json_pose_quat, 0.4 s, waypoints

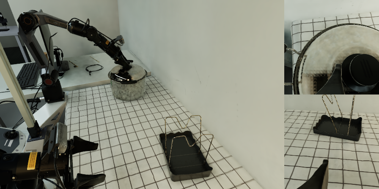R 172 -294 147, 93 3 -36, 5 -100 4, 100. L 393 240 197, 68 -10 -73, -15 -99 0, 66. Camera 200 -592 534, 28 79 -54, 94 -33 0
{"right": {"position": [0.172, -0.294, 0.147], "rotation": [0.003, 0.823, 0.031, 0.567], "gripper": 0.100}, "left": {"position": [0.393, 0.240, 0.197], "rotation": [0.027, 0.926, -0.071, 0.369], "gripper": 0.066}}

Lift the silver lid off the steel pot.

{"left": {"position": [0.399, 0.238, 0.197], "rotation": [0.030, 0.927, -0.069, 0.367], "gripper": 0.009}}
